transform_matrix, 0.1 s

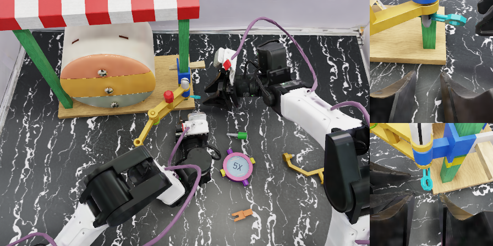R 445 -39 116, 15 93 -34, 99 -14 3, 33. L 408 12 41, 98 18 0, 18 -98 1, 33. Camera -7 10 853, 44 1 -90, 3 -100 0
right matrix: 0.022 0.989 0.145 0.445 0.338 -0.144 0.930 -0.039 0.941 0.029 -0.338 0.116; gripper: 0.033
left matrix: -0.005 0.176 0.984 0.408 0.005 -0.984 0.177 0.012 1.000 0.005 0.004 0.041; gripper: 0.033

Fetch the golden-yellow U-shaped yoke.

right matrix: 0.001 0.989 0.147 0.441 0.333 -0.139 0.933 -0.049 0.943 0.048 -0.329 0.128
left matrix: -0.004 0.176 0.984 0.407 0.004 -0.984 0.176 0.012 1.000 0.005 0.003 0.041
